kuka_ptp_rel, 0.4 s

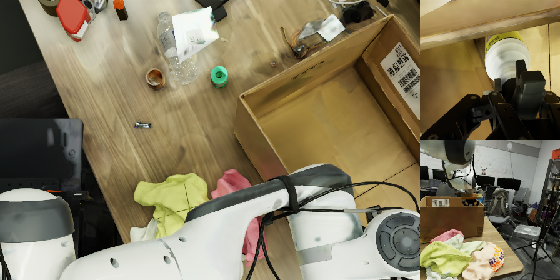R joints -10 50 17 -72 -19 136 -6, 818 21 206, 27 1 -96, -25 97 -6, 31. Camera 494 0 1089, 0 25 -97, 100 -1 0

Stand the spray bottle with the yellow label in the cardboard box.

PTP_REL {A1 -0.15, A2 0.27, A3 0.21, A4 0.55, A5 0.31, A6 -0.51, A7 -0.32}
GRIP(59.2)
